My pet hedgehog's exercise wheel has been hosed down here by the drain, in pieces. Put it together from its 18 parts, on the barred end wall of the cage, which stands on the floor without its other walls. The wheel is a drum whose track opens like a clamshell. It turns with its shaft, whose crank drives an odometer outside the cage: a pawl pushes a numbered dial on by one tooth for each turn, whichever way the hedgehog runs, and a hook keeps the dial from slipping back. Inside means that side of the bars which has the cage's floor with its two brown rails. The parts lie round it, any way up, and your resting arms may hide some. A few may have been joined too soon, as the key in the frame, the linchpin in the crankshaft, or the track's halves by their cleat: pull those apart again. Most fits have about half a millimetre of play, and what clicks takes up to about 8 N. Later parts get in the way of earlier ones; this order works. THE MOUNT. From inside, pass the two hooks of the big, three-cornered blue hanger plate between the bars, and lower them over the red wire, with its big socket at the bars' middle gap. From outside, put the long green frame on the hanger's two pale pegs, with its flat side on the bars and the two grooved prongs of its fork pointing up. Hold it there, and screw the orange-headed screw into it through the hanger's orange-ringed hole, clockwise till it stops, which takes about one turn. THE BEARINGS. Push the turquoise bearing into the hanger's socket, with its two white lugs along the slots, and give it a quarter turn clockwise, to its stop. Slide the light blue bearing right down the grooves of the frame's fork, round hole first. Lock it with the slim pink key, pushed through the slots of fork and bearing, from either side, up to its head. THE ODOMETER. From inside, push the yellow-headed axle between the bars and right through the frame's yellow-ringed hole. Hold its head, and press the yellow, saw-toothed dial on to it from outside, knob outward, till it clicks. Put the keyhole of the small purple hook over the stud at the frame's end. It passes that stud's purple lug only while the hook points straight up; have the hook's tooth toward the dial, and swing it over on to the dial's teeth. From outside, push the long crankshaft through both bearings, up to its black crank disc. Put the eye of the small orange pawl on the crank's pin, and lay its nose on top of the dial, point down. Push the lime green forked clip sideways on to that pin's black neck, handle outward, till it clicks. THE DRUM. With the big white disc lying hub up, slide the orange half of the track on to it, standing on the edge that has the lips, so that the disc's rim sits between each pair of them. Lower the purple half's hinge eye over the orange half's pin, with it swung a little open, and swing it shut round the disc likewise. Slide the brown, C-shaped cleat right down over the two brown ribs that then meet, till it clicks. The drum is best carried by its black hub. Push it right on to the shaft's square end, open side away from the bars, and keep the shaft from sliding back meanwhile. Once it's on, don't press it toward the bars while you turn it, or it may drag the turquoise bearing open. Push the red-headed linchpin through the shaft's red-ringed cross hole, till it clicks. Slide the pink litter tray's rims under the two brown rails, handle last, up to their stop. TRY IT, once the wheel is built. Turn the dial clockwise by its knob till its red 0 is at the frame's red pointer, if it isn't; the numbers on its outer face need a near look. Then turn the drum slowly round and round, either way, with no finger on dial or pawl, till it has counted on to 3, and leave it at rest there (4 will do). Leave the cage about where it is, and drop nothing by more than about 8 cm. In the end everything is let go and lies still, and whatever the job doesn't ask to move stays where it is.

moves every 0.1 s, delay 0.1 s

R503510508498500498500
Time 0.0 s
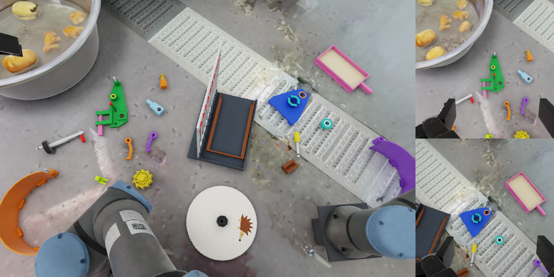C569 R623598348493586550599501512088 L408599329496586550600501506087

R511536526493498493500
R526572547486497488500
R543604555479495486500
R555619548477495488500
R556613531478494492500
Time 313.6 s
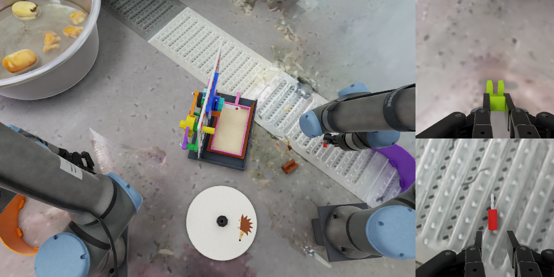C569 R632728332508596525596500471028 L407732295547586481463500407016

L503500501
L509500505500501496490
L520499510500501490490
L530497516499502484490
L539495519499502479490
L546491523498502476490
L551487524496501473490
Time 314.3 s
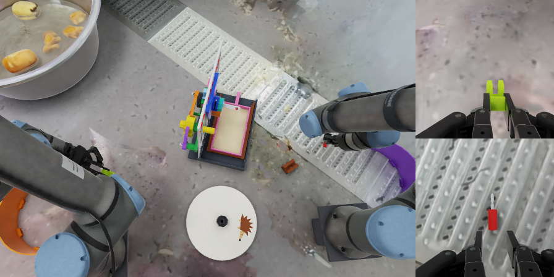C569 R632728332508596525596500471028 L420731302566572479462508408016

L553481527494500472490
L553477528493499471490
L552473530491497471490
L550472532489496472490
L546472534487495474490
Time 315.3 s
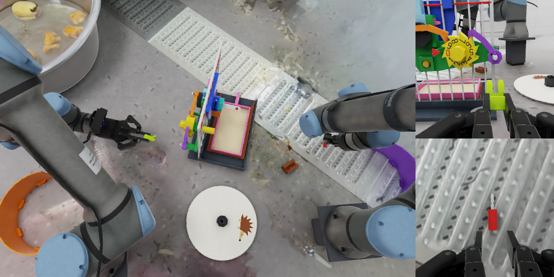C569 R632728332508596525596500471028 L459710330598500481481500402016

L517492519491497493490
L510496512494498495490
L505499505498499498490
hold
hold
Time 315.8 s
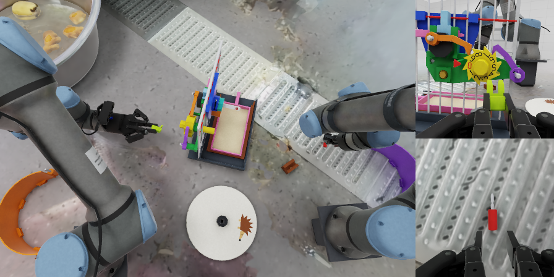C569 R632728332508596525596500471028 L464708335598492484484493402016

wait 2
L502498501499500499490
L506494503496499497490
L512489506492498494490
L518485509487497492490
L523481513483497490490
L526480516480497489490
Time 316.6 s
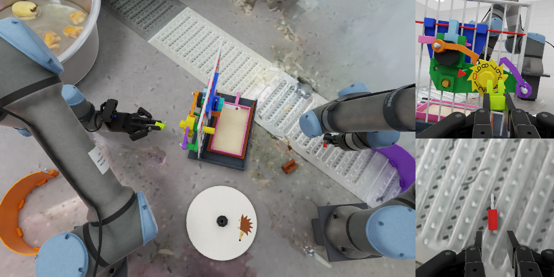C569 R632728332508596525596500471028 L469702338598481489485481403016

L528481520478496489490
L528485522476496491490
L528488523475496493490
L527493523475498494490
L526497522476498496490
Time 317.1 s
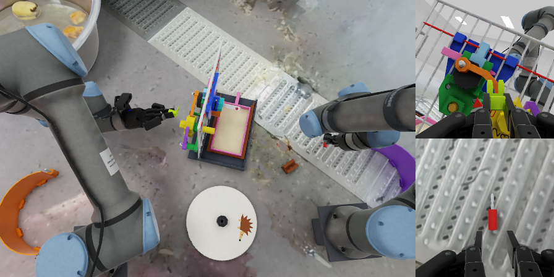C569 R632728332508596525596500471028 L482695348594466505486449415016

L524501520478499497490
L520503516481499499490
L516504512485500499490
L510503507491500500490
L505502503496500500490
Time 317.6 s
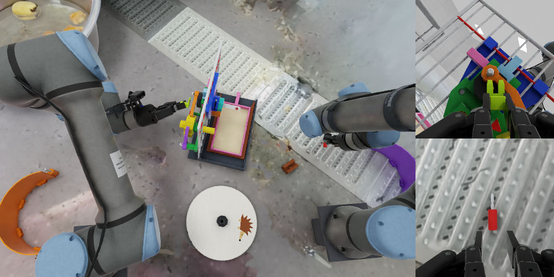C569 R632728332508596525596500471028 L490696355593466515485428432016

hold
hold
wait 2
L502500500
L504499501500501499490
L506499501
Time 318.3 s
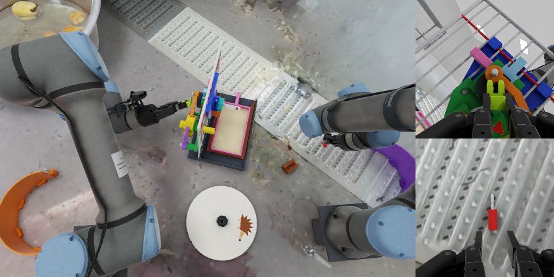C569 R632728332508596525596500471028 L491696355593466516485428433016

L507499501500502498490
L504499501
L502498501
L500498501
L500497502
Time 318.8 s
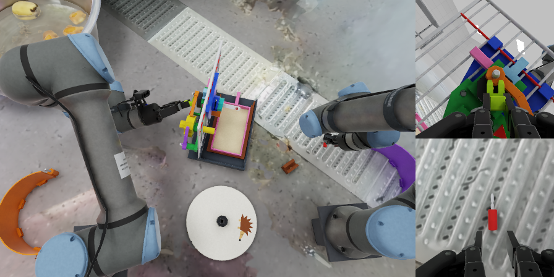C569 R632728332508596525596500471028 L493695356592464514482428433016

L501497503
L501497503
L501497503
L500497502
L501497502
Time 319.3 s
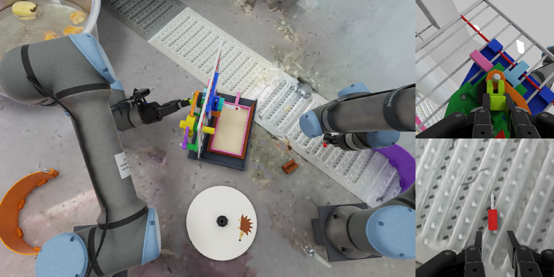C569 R632728332508596525596500471028 L493695357592464514482428433016

L501496502
L501496503
L500497503
L501497503
L501497502
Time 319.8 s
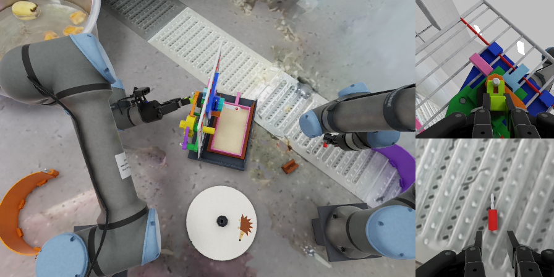C569 R632728332508596525596500471028 L493693358592464514482428433016

L501497502
L501497502
L501496503
L501496503
L501496503
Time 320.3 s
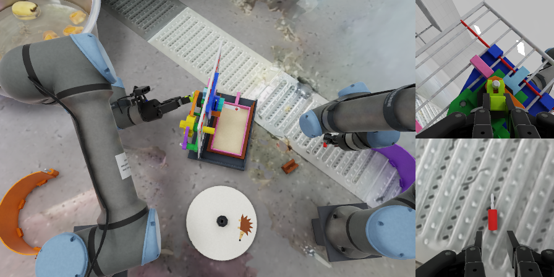C569 R632728332508596525596500471028 L493693359592464514482428433016

L501496503
L501497502
L501498501
hold
hold
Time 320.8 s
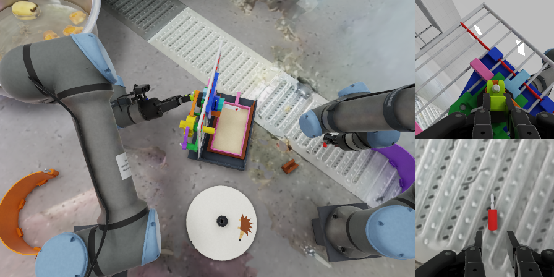C569 R632728332508596525596500471028 L493692360592464514482428433016

L501499501
L501498502
L501498502
hold
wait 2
L500500500500500501515
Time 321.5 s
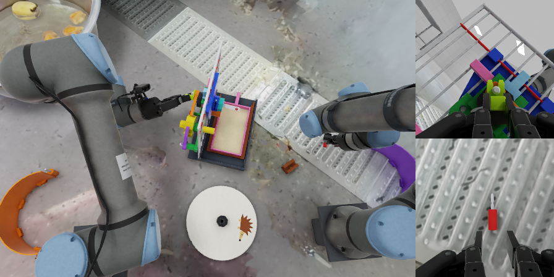C569 R632728332508596525596500471028 L493692360592464514482428433016

L500500500500500501515
L500500500500500501515
L500499500501500500507
hold
hold
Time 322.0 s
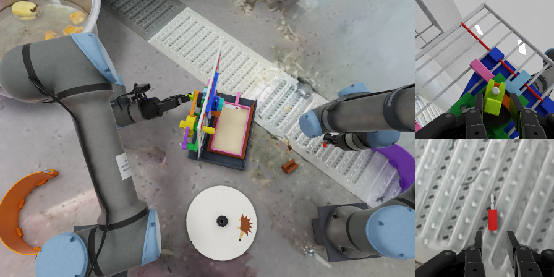C569 R632728332508596525596500471028 L494692360593465514483428433031

hold
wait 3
L496501499
L493503499
L491503499
L492503500
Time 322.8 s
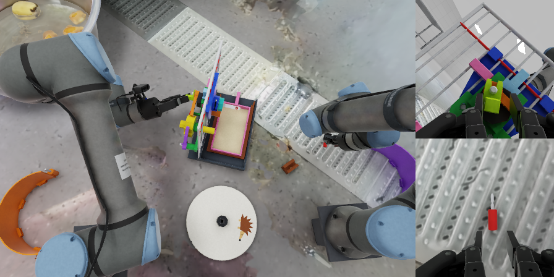C569 R632728332508596525596500471028 L492692360593465514483428433031

L492502499
L492502499
L493502499
L494502500
L494502500
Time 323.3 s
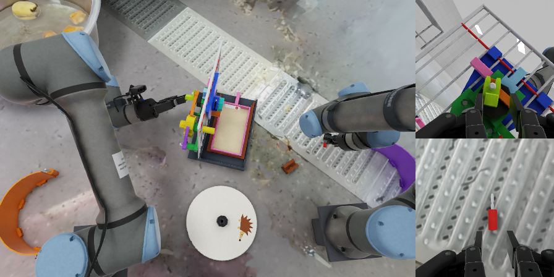C569 R632728332508596525596500471028 L489693359593465514483428433031

L494502500
L494501500
L495501500
L496501499
L497501499
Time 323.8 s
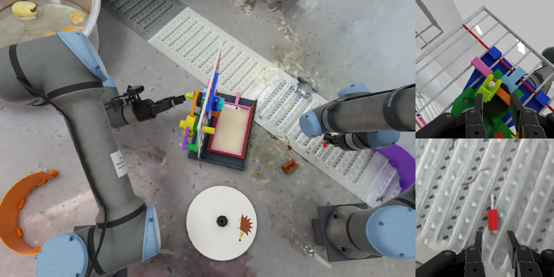C569 R632728332508596525596500471028 L487694359593465514483428433031

L497501500
L496501500
L496501500
L496501500
L497500500
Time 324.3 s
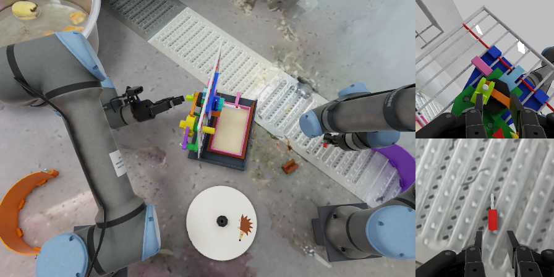C569 R632728332508596525596500471028 L486695359593465514483428433031

L496501500
L496501500
L496501500
L497501500
L497501500
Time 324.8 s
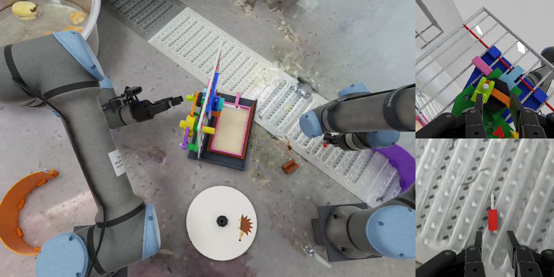C569 R632728332508596525596500471028 L485695359593465514483428433031

L497500500
L498500500
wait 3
L497499500501499500500
L492495499505498500500
L483490496512497500500
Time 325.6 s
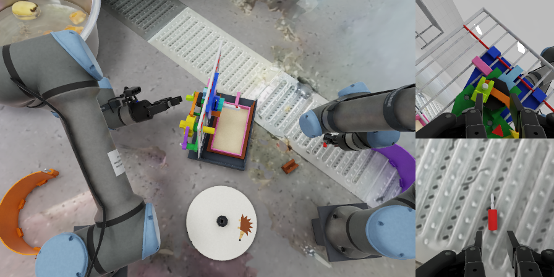C569 R632728332508596525596500471028 L484695358593465514483429432031

L474484493519496500500
L466481489525495501500
L460479485530494503500
L454480480535493504500
L450483475539494506500
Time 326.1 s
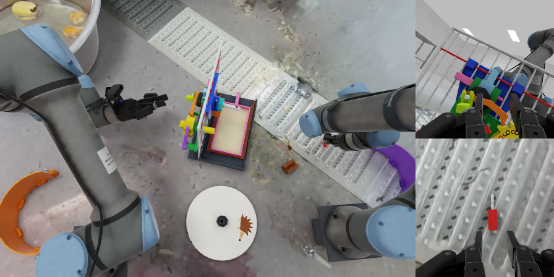C569 R632728332508596525596500471028 L469687353593464507491461408031

L447487470542494508500
L445493465544495512500
L443500461545496515500
L442508458545498518500
L440515457544499521500
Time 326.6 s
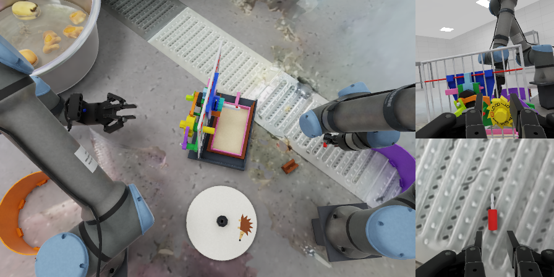C569 R632728332508596525596500471028 L444685337598483494499527404031

L437522457542501524500
L433527457540502528500
L430530457536504530500
L427531457532505532500
L424530456527506534500
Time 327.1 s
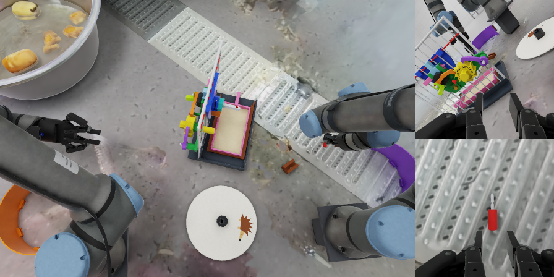C569 R632728332508596525596500471028 L414697317595531493472571436031

L422526455522506534500
L422521454517506534500
L425516454512506532500
L429511454508505531500
L435506455504505528500
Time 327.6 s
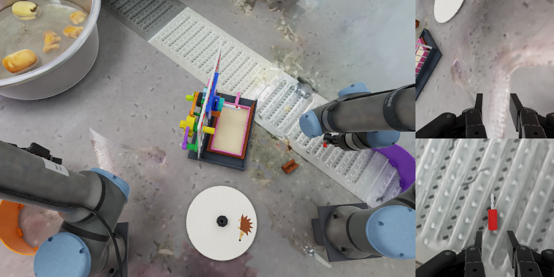C569 R632728332508596525596500471028 L380706296566575498431559458031

L443501457502504525500
L452497461500503521500
L463496467499502517500
L473496474499502512500
L484497484499501507500
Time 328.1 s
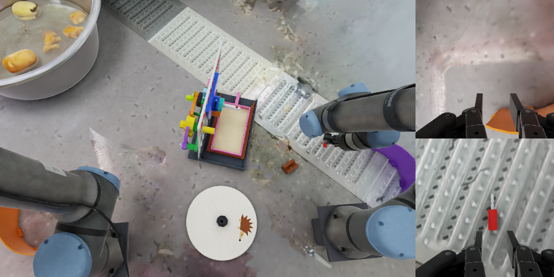C569 R632728332508596525596500471028 L359705280539592495414534462031

L493499493500500503500
L498500499
hold
hold
hold
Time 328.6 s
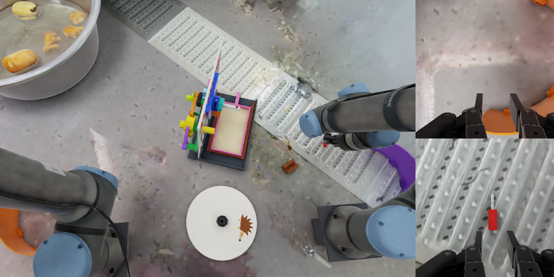C569 R632728332508596525596500471028 L358705278536593495413532462031

L497502498501501501500
L488507493503503505500
L476514486505507510500
L467519479507510515500
L463519473506512518500
L464515470505512519500
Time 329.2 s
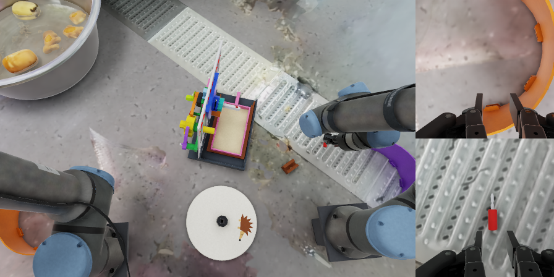C569 R632728332508596525596500471028 L347711271519598499405519474031

L468511471503512517500
L475507474501510514500
L485504482500507509500
L494502492500503504500
L499501498
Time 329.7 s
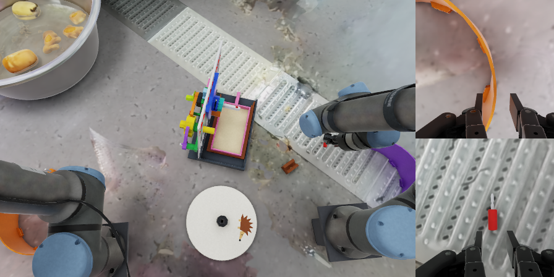C569 R632728332508596525596500471028 L336713261500600500401500488031

hold
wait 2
L500506500500500500495
L501512500500500501495
L501517500
L502517500
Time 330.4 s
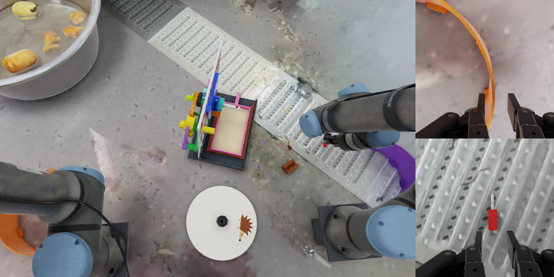C569 R632728332508596525596500471028 L337717261499600500401499488026

L501515500
L501513500
L501511500
L501511500
L501511500
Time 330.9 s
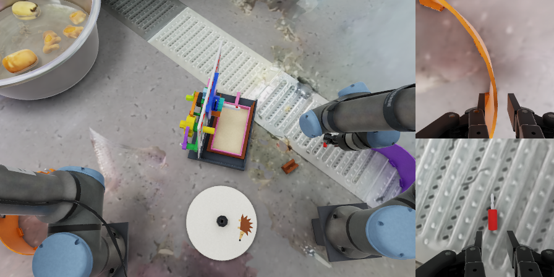C569 R632728332508596525596500471028 L337722261499600500401499488026

L501511500
L501507501
L501504501
hold
L501501500499501500474
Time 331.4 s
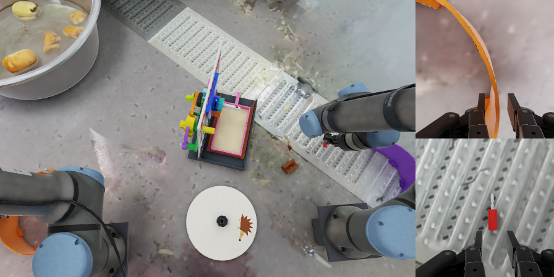C569 R632728332508596525596500471028 L337725261499600500401499488026

L501500500499501500474
L501500500499501500475
L500500501500500500490
hold
hold
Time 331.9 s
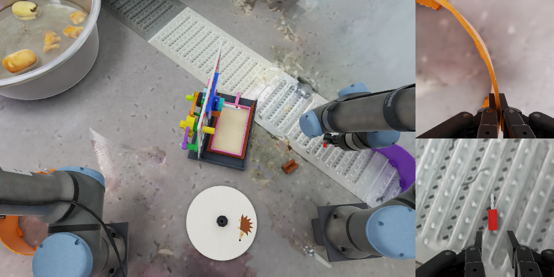C569 R632728332508596525596500471028 L337725261499600499401499488005

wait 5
L500495499
L500490499
L500485499
L499485500
L499485500
L499486499
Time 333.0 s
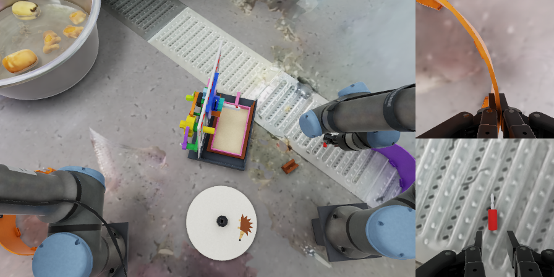C569 R632728332508596525596500471028 L337720262499600499401499488005

L499490499
L499495499
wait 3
L501498503500501500496
L506495513499504499496
L515489528497509498496
